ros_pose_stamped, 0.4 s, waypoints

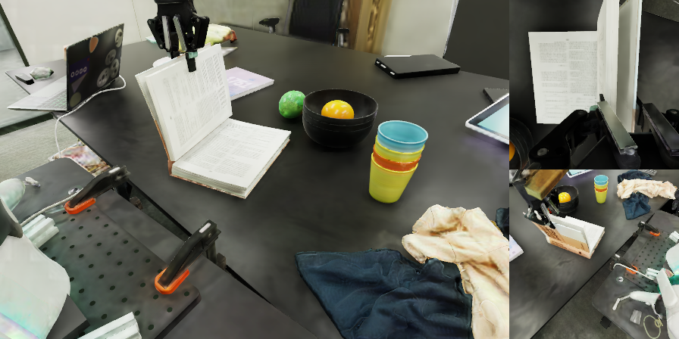R 443 209 203, -9 -11 -99, -23 97 -8, 34. Camera 53 -320 401, 60 53 -59, 65 -76 -2
pose: {position: {x: 0.4429, y: 0.2093, z: 0.2027}, orientation: {x: 0.113, y: -0.991, z: 0.048, w: 0.050}}
gripper: {position: 0.0338}

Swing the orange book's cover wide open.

pose: {position: {x: 0.4507, y: 0.2748, z: 0.1710}, orientation: {x: 0.107, y: -0.978, z: 0.173, w: 0.043}}
gripper: {position: 0.0412}
